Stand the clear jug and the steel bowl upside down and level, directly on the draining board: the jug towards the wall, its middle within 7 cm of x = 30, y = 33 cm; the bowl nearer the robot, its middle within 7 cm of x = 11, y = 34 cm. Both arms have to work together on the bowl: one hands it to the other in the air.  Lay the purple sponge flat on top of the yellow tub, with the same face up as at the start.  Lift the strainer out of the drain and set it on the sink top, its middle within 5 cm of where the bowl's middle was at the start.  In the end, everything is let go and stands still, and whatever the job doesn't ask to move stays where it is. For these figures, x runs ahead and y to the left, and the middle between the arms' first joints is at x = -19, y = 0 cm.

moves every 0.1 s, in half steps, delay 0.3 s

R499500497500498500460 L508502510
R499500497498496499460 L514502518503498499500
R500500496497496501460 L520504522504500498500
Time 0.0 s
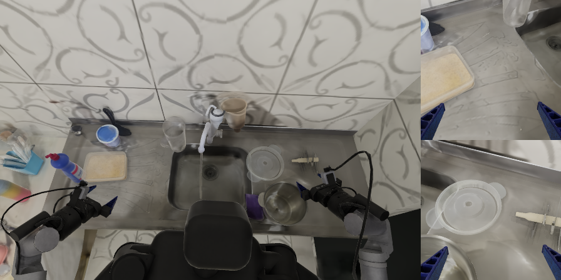C561 R605735330474558577595499532104e611704214 L397735320536557574590500456103e390695206

R499498497497496501477 L520506522504500498500
R501498498498496499489 L520504524504498498500
R501498498498494499500 L521504523504498498500
R499498497 L520504522504500498500e491508511
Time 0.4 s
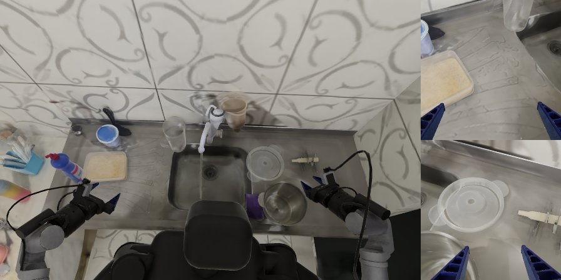C561 R605735329472560575594500535054e612704215 L400735323536555575590500457103e389694207

R499498497498496499500 L517504518
R499498497498494499500 L518502521504500500500
R501498498 L520504522506498499500
R501500498497496501500 L521506523
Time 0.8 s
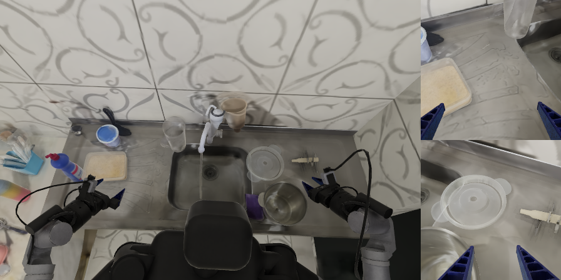C561 R605735328470561573593500538048e612704216 L403736328535553577591499459103e387695209

R498500496497494501500 L521504523503500499500
R499498497498494499500 L520504522504500498500
R499500497 L521506520
R499500497497496501500 L520504522504498498500
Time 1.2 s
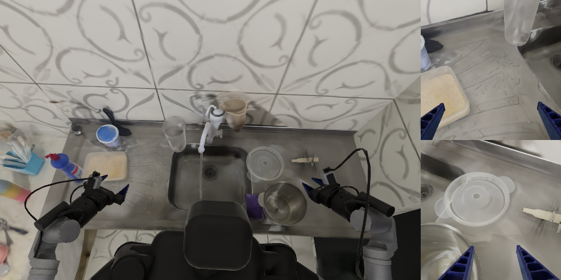C561 R604735327467562571591500541048e613703217 L407737333535550579592500460103e385694212

L517504518
R501498498498496499500 L517506518503500499500
R499500497498494499500 L518506521
R499498497497494501500 L521506520504500498500
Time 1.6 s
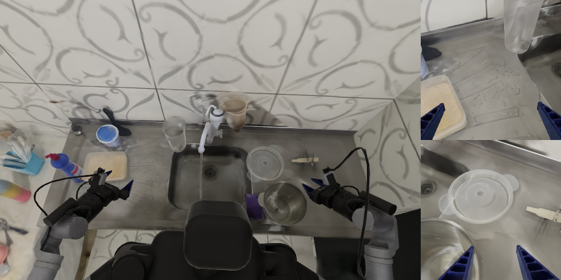C561 R604736327465563569590501544048e613702218 L410737337535547581592500461103e382692216

R499500497 L521506520
R499500497498496499500 L521506520504498498500
R498500496498494499500 L520506522
R499500497497494501500 L519508519503500499500
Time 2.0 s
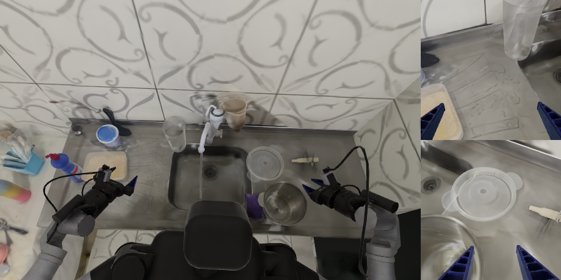C561 R604736326463564567588501547048e614702219 L413738342534544583592500461103e380688221

R499500497 L516504517
R499500497498496499500 L516502519504498498500
R499500497498494499500 L521500523
R499498497497496501500 L521500523504500498500
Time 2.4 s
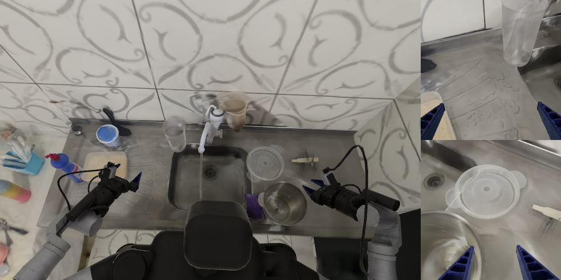C561 R604736325461566565586502550048e614701220 L417739346534542584593501462103e377684228

R499500497497496501500 L520500524507500497500
R499500497498496499500 L519502523505498496500
R499500497498496499500 L519502523504498498500
R499498497497494501500 L519502523506498499500
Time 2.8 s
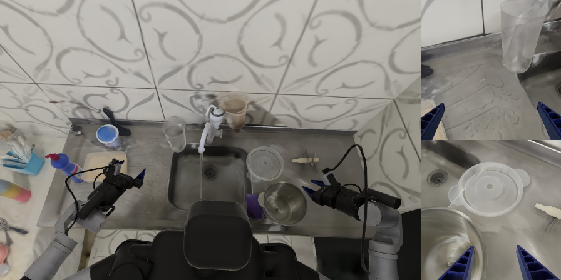C561 R603736324459567562585503553048e615700221 L421739351534540585593501463103e376696230

R499498497 L516502519
R501500498498498499500 L518502521504498498500
R500502496497496498500 L517502522
R500500496496496500500 L519504523505498496500
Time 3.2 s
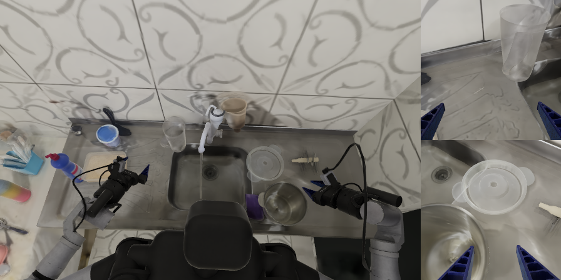C561 R603736323457568560583503556048e615699222 L424740355533537587593501464103e376706234

R502500497496496500500 L517504525
L519506523502498497500
R501500498497496498500 L519502523504498498500
R499500497 L516504524504498498500
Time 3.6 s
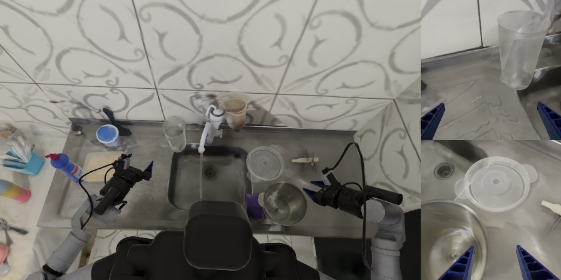C561 R603736322456570557581504558048e616698223 L428741360532534588594501465103e377715238

R499500497497498501500 L513504520
R499502497496498500500 L514508516504498498500
R501502498494498499500 L516512517504496498500
R502502497494498499500 L520514517504496498500
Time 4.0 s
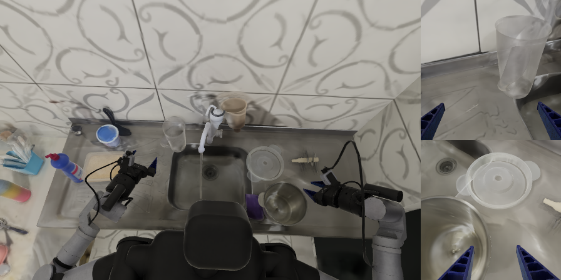C561 R603736322456571554580505560048e617697224 L431741364532531590594500466103e379723243

R502502497496498500500 L521512520
R502502497496498500500 L520514517504498498500
R502502497494498499500 L519514519504496498500
R502500497495498497500 L518514516
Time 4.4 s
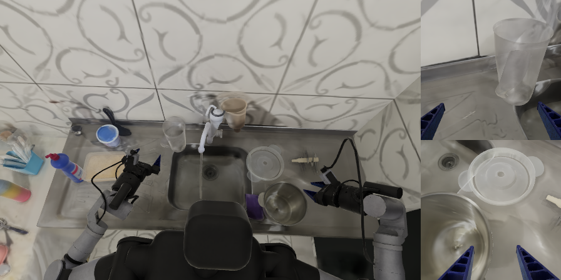C561 R604737321455574551579506561048e617695226 L435743368530528591595501468103e383730246

R502502497497498498500 L518514513503496499500
R504502498494498499500 L517518511504496500500
R504504498494498499500 L521524508504496498500
R502502497494498499500e503500511 L519522507
